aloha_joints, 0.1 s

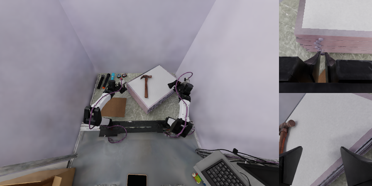R joints -24 62 51 -12 -31 21, 341 -351 252, 93 15 -33, -4 -85 -52, 87. L joints -12 80 52 -5 37 19, 356 133 174, 54 -73 -42, -80 -60 2, 10. Camera -170 18 977, 51 -3 -86, -2 -100 3
[-0.209, 1.391, 0.907, -0.079, 0.645, 0.336, 0.11, -0.425, 1.085, 0.895, -0.214, -0.545, 0.365, 1.00]

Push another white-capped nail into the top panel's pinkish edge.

[-0.214, 1.400, 0.940, -0.022, 0.649, 0.310, 0.03, -0.425, 1.085, 0.895, -0.214, -0.545, 0.365, 1.00]
